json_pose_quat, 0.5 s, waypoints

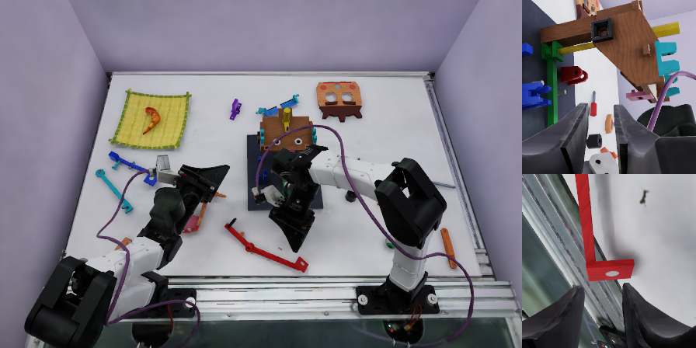R 128 -48 63, -51 33 -79, 68 -41 -61, 26. L 292 136 162, 91 -40 -7, -5 -29 96, 19. Camera -164 54 954, 49 -2 -87, -2 -100 1
{"right": {"position": [0.128, -0.048, 0.063], "rotation": [0.283, -0.825, -0.465, 0.152], "gripper": 0.026}, "left": {"position": [0.292, 0.136, 0.162], "rotation": [0.511, 0.663, 0.308, 0.452], "gripper": 0.019}}

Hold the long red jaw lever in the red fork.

{"right": {"position": [0.123, -0.046, 0.066], "rotation": [0.308, -0.818, -0.457, 0.166]}}
